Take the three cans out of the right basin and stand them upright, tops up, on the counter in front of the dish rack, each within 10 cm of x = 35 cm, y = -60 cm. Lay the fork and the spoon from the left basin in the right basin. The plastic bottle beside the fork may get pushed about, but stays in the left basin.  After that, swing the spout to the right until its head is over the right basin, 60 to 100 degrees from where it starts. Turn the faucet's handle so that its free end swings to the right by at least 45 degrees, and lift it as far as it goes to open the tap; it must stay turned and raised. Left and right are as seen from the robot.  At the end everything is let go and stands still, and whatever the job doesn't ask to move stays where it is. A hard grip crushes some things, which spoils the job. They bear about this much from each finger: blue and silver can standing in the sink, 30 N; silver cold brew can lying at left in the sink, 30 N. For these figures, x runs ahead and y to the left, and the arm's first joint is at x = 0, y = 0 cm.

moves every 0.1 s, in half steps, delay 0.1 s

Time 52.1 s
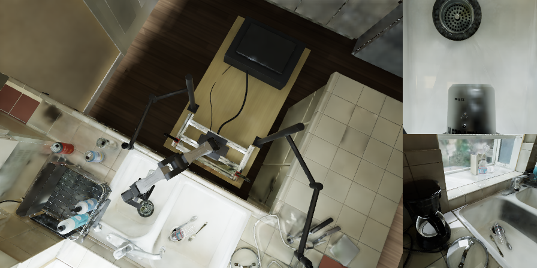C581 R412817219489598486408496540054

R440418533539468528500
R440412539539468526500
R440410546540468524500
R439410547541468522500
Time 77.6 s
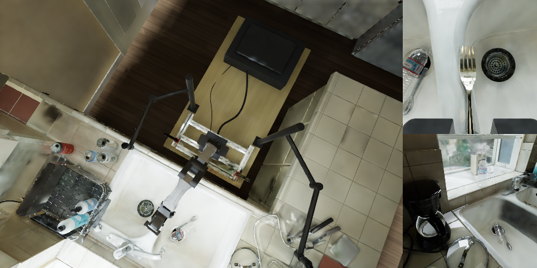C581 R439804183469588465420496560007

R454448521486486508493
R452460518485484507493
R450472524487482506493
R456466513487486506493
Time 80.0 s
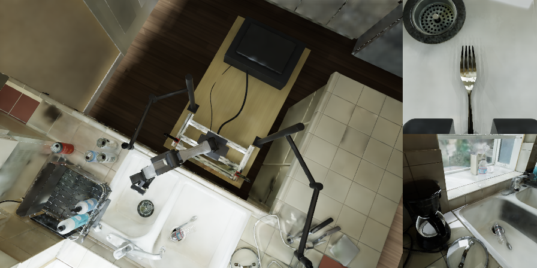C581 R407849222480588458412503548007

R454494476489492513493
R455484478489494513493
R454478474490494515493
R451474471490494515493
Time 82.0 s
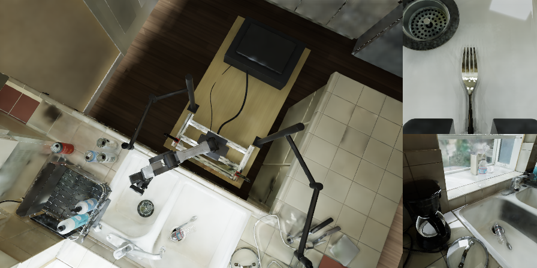C581 R402854220477586454411501545007

R494490493
R493490495
R495492496
R495492496
R494492498
R494492498
R497492497
R496494499
R498494499
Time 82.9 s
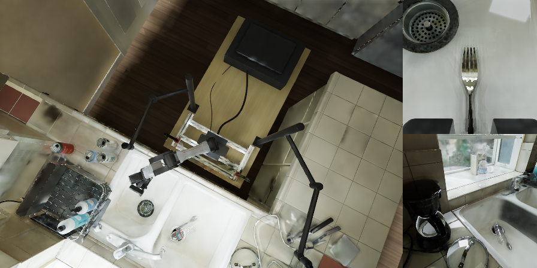C581 R401854219476585453411500545007

R498494499
R498494499
R498494499
R498496499
R498496499500500500527
R498496499500500500527
R498496499500500500524
hold
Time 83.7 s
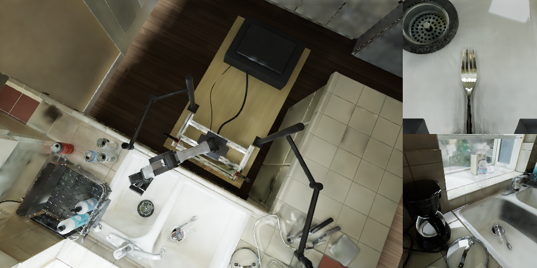C581 R401854219476585453411500545036

hold
hold
hold
hold
hold
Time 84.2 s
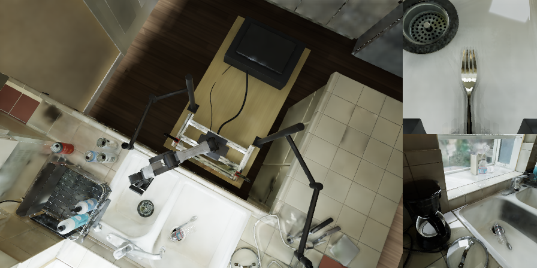C581 R401854219476585453411500545035

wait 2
R500478500
R500458500
R499420491
R496388481497502507500
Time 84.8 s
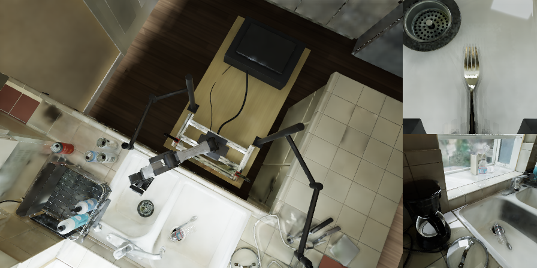C581 R403850220479586454411502545035

R507366464495506509500
R529366451494510504500
R559382441497512497500
R575398439497514492500
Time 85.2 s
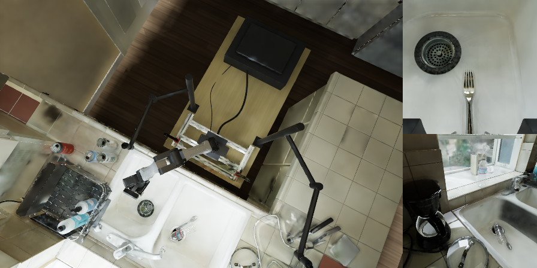C581 R402825212472582450411498546035

R581412445497518490500
R581418451497522490500
R584422453499526491500
R589424451500526489500
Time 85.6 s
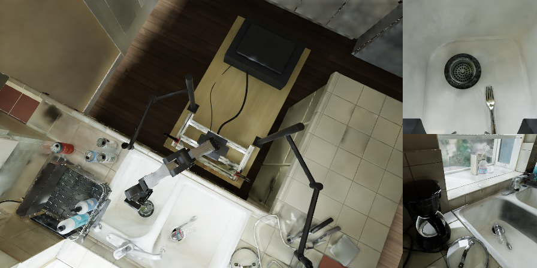C581 R412810202472581449414502550035

R586444454502524490500
R578460459501522492500
R569472464501522492500
R549488482503518493500
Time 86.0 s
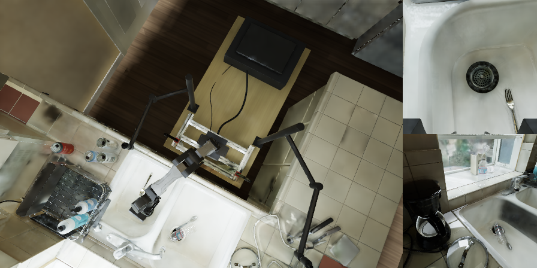C581 R426797191471581449418506556035

R551492479502518494500
R557492473504518495500
R572490463504516495500
R558492471501514496500
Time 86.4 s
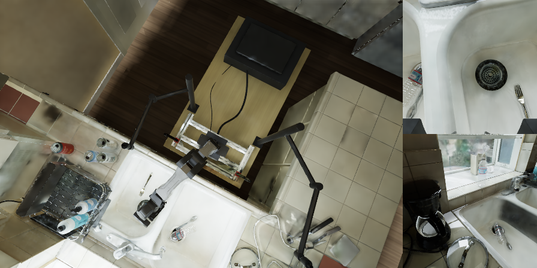C581 R435795186471583452421507560035

R554496471501514498500
R558500471503516499500
R566504467503518497500
R557506475503514497500
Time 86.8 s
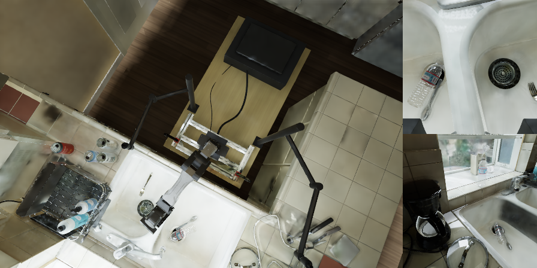C581 R444793179470583453423508563035

R557514473501516496495
R556522472503518499494
R561530470503520499500
R552532475503516499500
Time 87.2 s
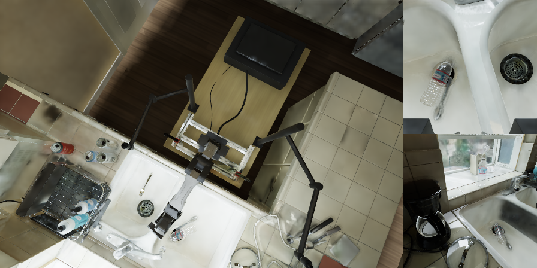C581 R454794172469583454426509566028

R547552477503516497500
R542574480506518496500
R546596481508520495500
R546602492514516492500
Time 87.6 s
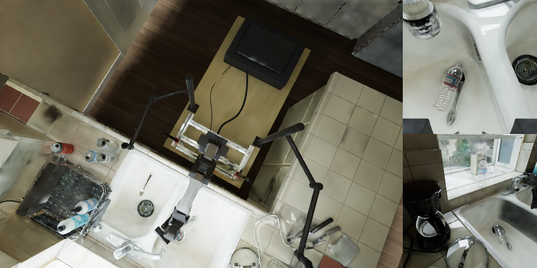C581 R461794165466580451429512569028

R544616497514516490500
R536620496511518494500
R535626492511520494500
R539638498514518492500
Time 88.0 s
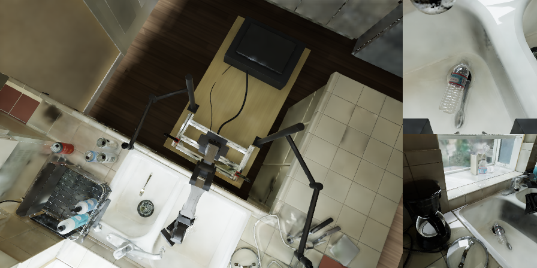C581 R466804160465581453433514573028

R539640498511518494500
R532632499508518495500
R531632503511518494500
R530634505509516493500
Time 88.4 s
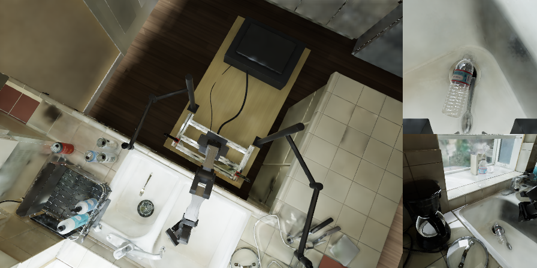C581 R471818155464582455438516577028

R526630504508516495500
R525624501506514496500
R525624503506514496500
R523620500505514498500
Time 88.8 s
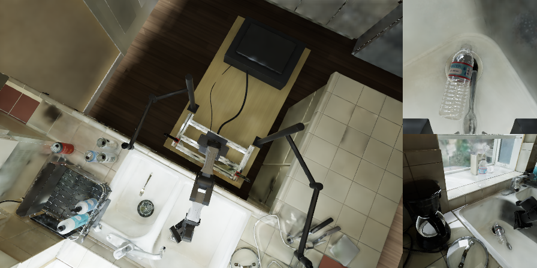C581 R475834153464583457443517580028

R518598503505512498500
R513586501504510500500
R506576496502508501500
R504574495502508501500
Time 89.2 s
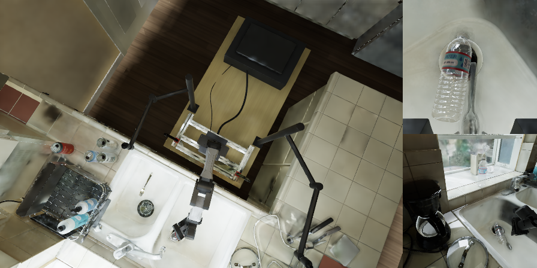C581 R476844152463583458446517582028

R507574505504506500500
R509572510504506500500
R509560510504504500500
R507554509504504500500
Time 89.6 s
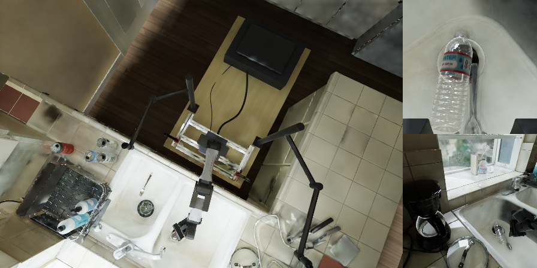C581 R476850151463583459447518583028

R504552506
R504554506
R503558510506502500500
R504560512506502500500
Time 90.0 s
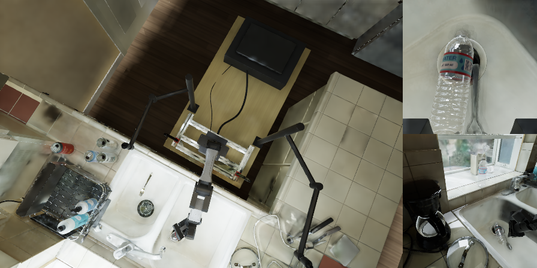C581 R476852149463583458447519583028

R503554514506502500500
R504548517506502500500
R504542517506502500500
R503540514
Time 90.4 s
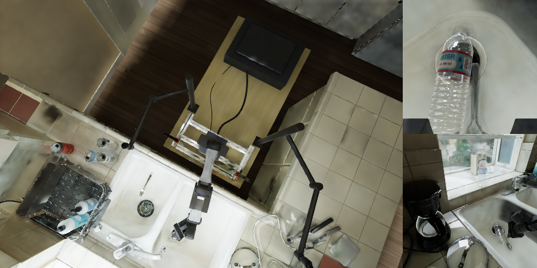C581 R476853149463583458447518583028

R503540514
R504542517506502500500
R505540521506502500500
R503526514
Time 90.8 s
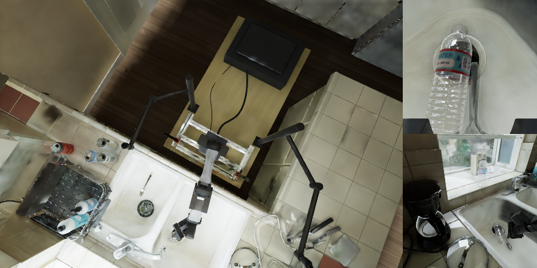C581 R476857150463584460448517584028

R503510508
R503502503
R503502503
R504502506
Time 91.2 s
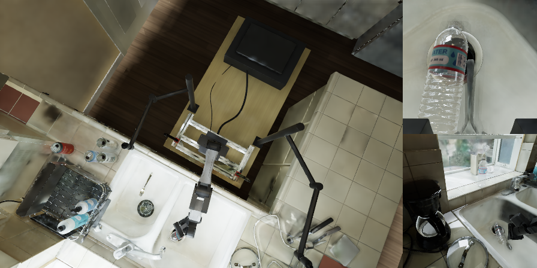C581 R476858151462584460448517584028

R504502506
R502502505
R502502505
hold
hold
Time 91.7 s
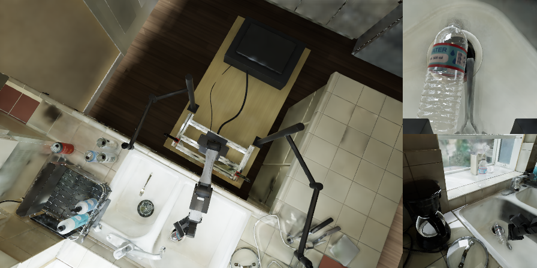C581 R476859151462584461448516584028

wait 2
R499496497
R491508490
R484520481500502500500
R484520481
R482524485
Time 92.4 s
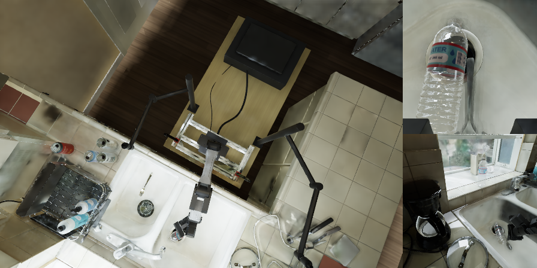C581 R476861150462584461448516584028

R482524487
R480524484497502501500
R482520485
R483518487
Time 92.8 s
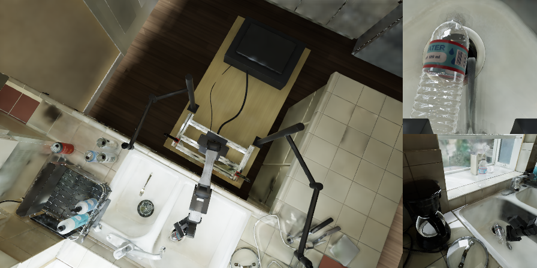C581 R476864149462584461448516584028

R482514485
R481512482
R479512481
R480512484
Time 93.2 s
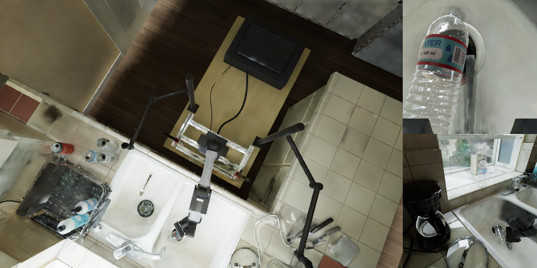C581 R475867149463584461448516584028

R482508487
R483506489
R482506491
R483506494
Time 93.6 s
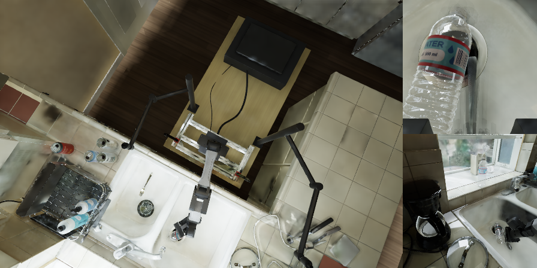C581 R475868148462584461448516584028

R481506493
R481506493
R484506496
R484506496
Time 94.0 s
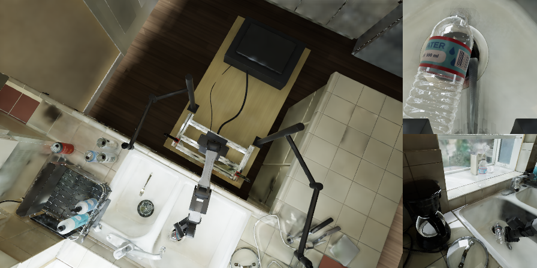C581 R475868147462584460448516584028

R487506499
R489506502
R492506505
R492506503
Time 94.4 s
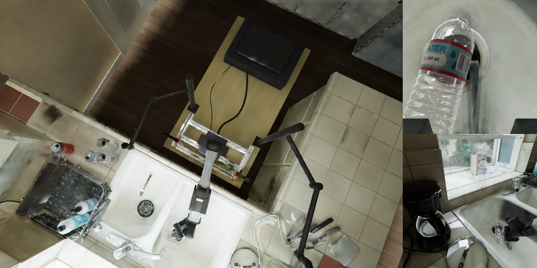C581 R474868146462583460448517584028

R492506505502502501493
R492506503502502501493
R494506504502502501487
R497504501500500500489
R499504504500500500490
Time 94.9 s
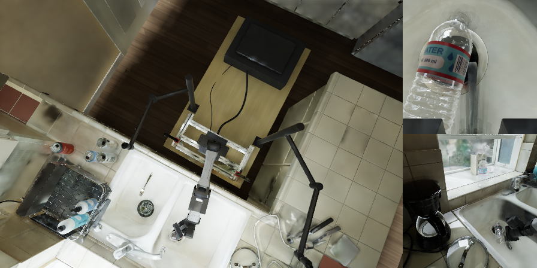C581 R473868146462584461449516584010

R501502503501500498494
R501502503501500498495
R501502503501500498495
hold
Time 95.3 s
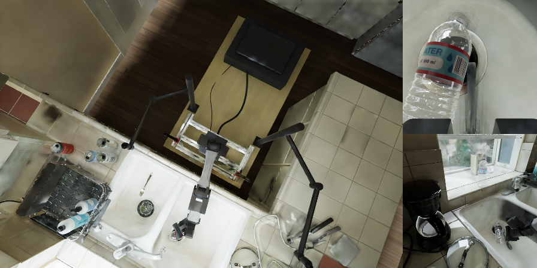C581 R473868146462583460449517584009

hold
R501502503
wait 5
R496486509
R494470517
R486434527
R476398536500500500492
R480354524498496506492
R491314495490490509492
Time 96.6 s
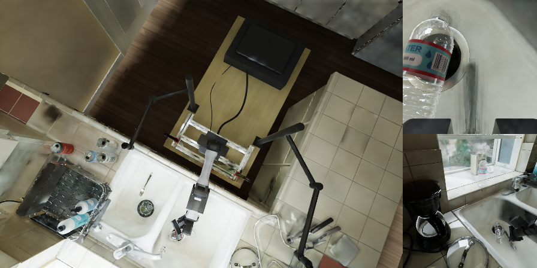C581 R470865156462586466451513586009

R501336470486488510492
R511328466485482511492
R523332485491478512492
R528330506498474512492
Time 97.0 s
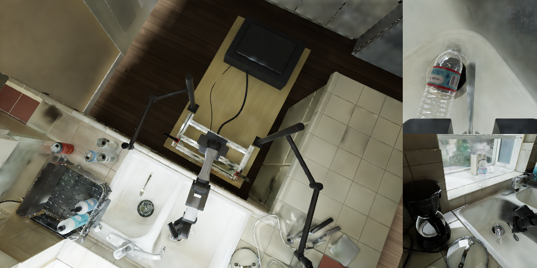C581 R467844154460583460447514584009

R523360496496478511492
R520354497493476512492
R508354518496474509492
R497342537499472508492
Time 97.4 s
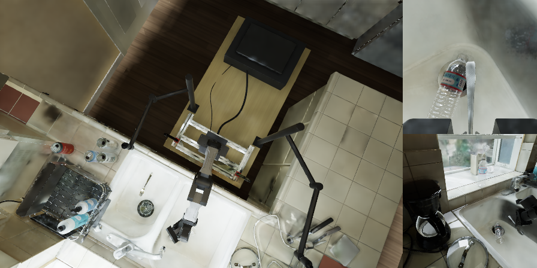C581 R468827156460581458439511579009

R474336541493470506492
R448340551492472503492
R443372560495476502492
R451404561497476501492
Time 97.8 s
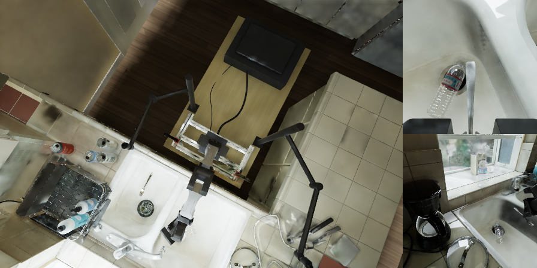C581 R458807163462580454433510573009

R467422554498474499492
R493438536498476499492
R486440536498478499492
R478438541498478499492
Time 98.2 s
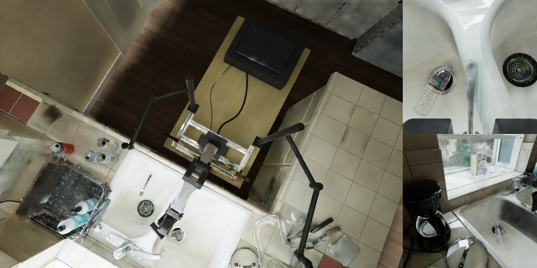C581 R450804171467582454428509569009

R463432548496478500492
R464426531492482503492
R463428529490482505492
R461434528490480505492
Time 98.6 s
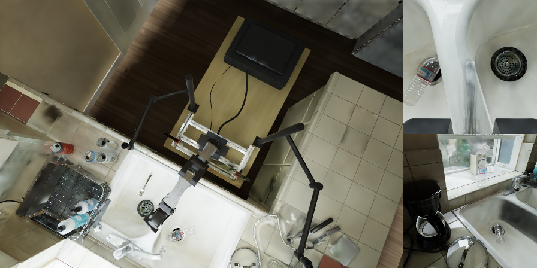C581 R441804181472586457426509567009

R457438533490478503492
R463438524490482505492
R464456523492482505492
R469478525492480503492
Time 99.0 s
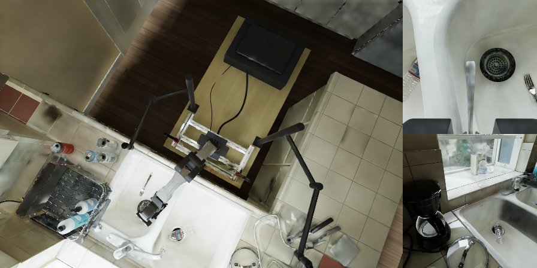C581 R434803188474586455423510564009

R466496532496478500492
R475498527496482499492
R478520524496482499492
R484534520496480499492
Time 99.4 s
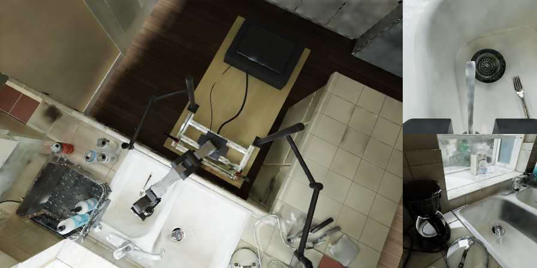C581 R427805194477585453421511560009

R484546520496478499492
R486560527497480497492
R490566531497482497492
R498570529497482497492
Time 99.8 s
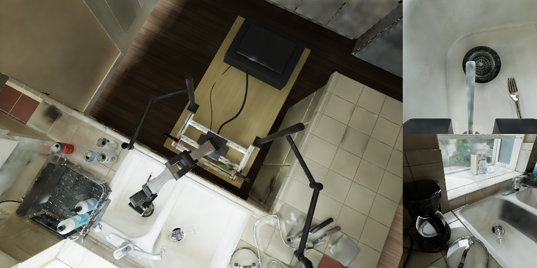C581 R419815199480584450417512554009

R505574527498482495492
R505576526498484495492
R505572526498484495492
R508572524498486495492
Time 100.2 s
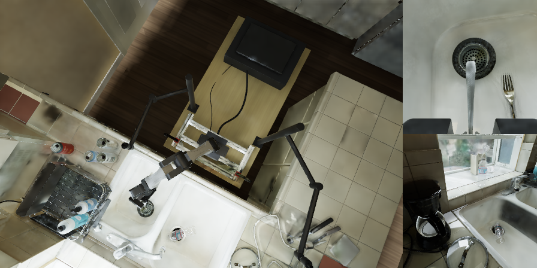C581 R416829204483584449415513551009

R509572523497486497492
R511570521499486497492
R518552515500488496492
R518544509500490496492
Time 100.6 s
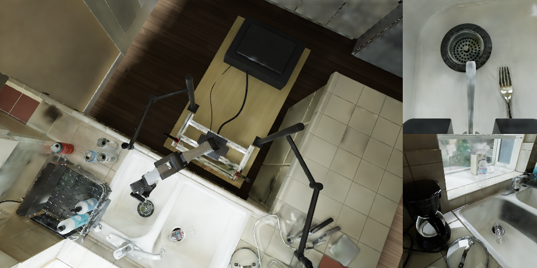C581 R414841209485584449413514548009

R515534499496492499492
R514532497496492499492
R515528499497494497492
R515518499499494497492
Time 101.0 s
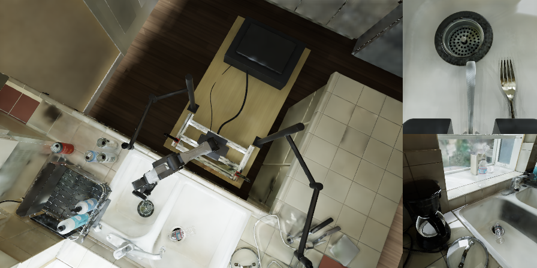C581 R414849210486584448413514547009

R512510496498494499492
R509504493498494499492
R510506491498494499492
R508508490
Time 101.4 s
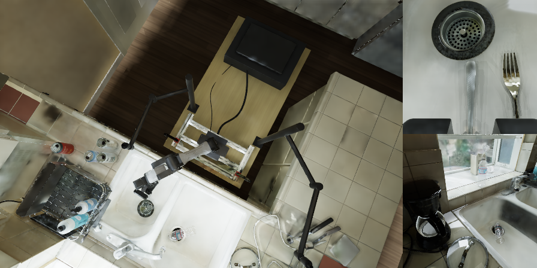C581 R415852211487585449413515546009

R504506489496496500492
R501498487495496502492
R501492485495496502492
R504492489
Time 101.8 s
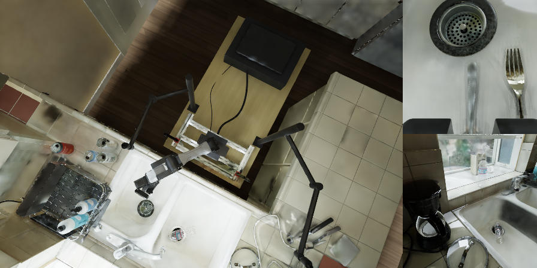C581 R415854211487584448412515546009

R506492489
R505492491
R506492489
R506492489
R505492491
R505492493
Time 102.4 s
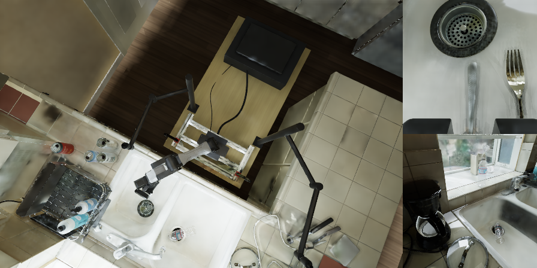C581 R415854210487584447412515546009

R503492493
R502494494
R501494498
R500494500
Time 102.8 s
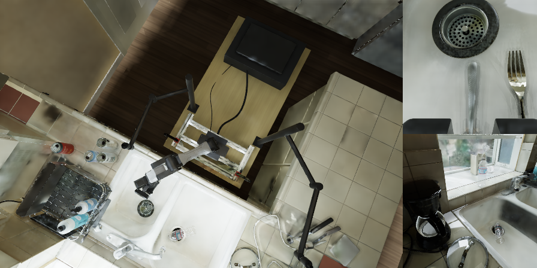C581 R416854210488584447412516545009

R498494499
R500494500
R500494500
R500494500
R500494500
R500496500
R498494499
R498494499
R498494499
R498494499
R498494499
R498494499
R496494499
R496496499499500502526
R496494499499500502526
R496496499499500502523
R496498500
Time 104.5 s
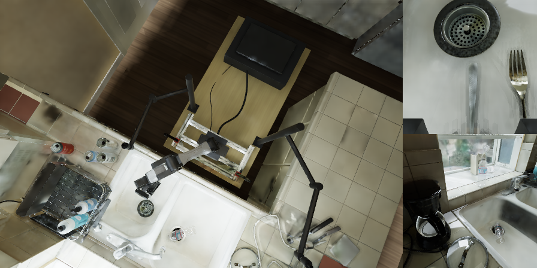C581 R416854210488584447412516545034

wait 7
R499484502
R499466502
R498428495
R492400486498502506500
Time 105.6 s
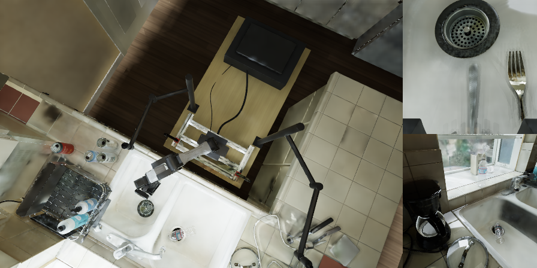C581 R416851211488584447412516545035

R489376468493508512500
R495366451492512514500
R512372440491516512500
R522380438490520509500
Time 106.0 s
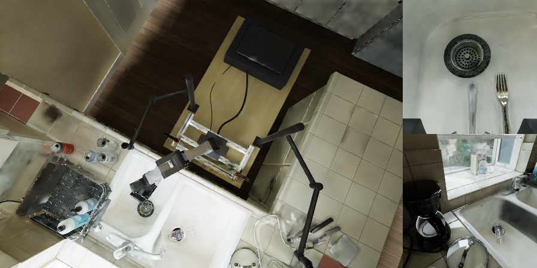C581 R413827204478579444412508546035

R529392440492524505500
R528400444492528505500
R533402442491530507500
R540406440491530507500
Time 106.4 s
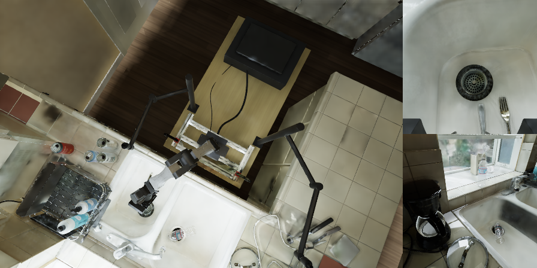C581 R416810195468574442415504552035

R551412434489530506504
R556416431488532508500
R566426429488532508513
R568434428490532509510
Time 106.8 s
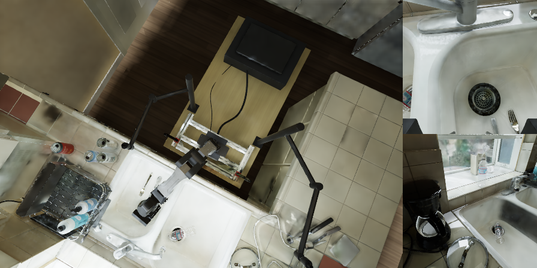C581 R426792180455567441421501561044

R563448436490532509514
R553456445490530509508
R544454452488528508506
R539448453488528510509
